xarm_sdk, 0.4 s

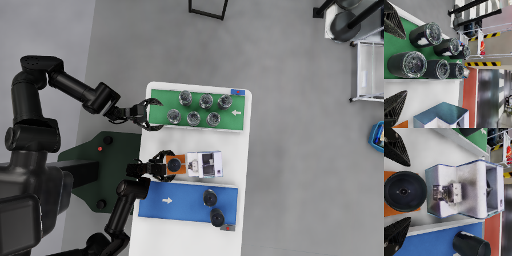R 469 150 64, 70 9 -71, 12 -99 0, 94. L 393 394 153, 81 14 -57, 17 -98 0, 94. Camera 542 259 1283, -2 8 -100, 99 11 -1
right.set_servo_cartesian([468.7, 150.3, 64.3, -179.8, -45.0, 6.8])
right.set_gripper_position(850)
left.set_servo_cartesian([392.7, 394.0, 153.2, 179.7, -55.1, 10.2])
left.set_gripper_position(850)

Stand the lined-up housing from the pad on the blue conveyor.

right.set_servo_cartesian([468.7, 150.2, 63.4, -179.7, -45.0, 6.7])
right.set_gripper_position(310)
left.set_servo_cartesian([399.0, 395.7, 146.1, 179.7, -55.1, 10.2])
